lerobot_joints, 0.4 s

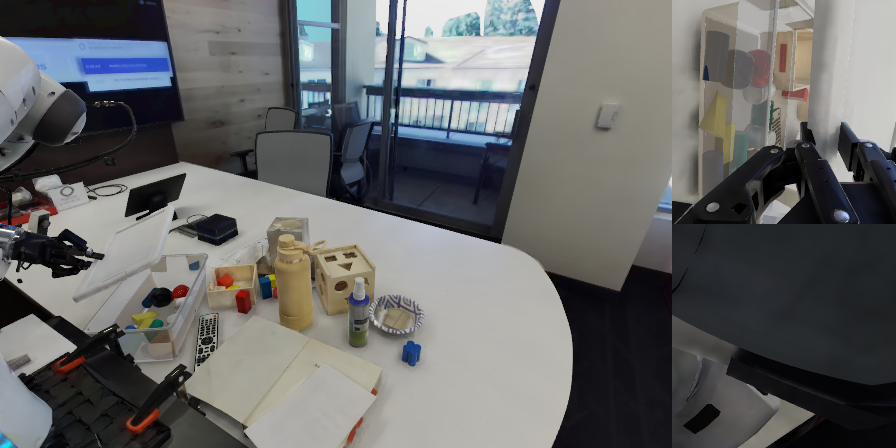R joints 30 64 48 -104 -86 70 -106, 338 376 186, 63 -66 -41, 29 -29 91, 24. Camera -10 -539 653, 78 45 -44, 49 -87 -1
{"j1.pos": 30.3, "j2.pos": 64.4, "j3.pos": 47.8, "j4.pos": -104.2, "j5.pos": -85.5, "j6.pos": 69.6, "j7.pos": -105.8, "grip.pos": 28}

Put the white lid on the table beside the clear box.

{"j1.pos": 54.4, "j2.pos": 78.7, "j3.pos": 37.0, "j4.pos": -80.6, "j5.pos": -98.0, "j6.pos": 63.6, "j7.pos": -115.9, "grip.pos": 0}
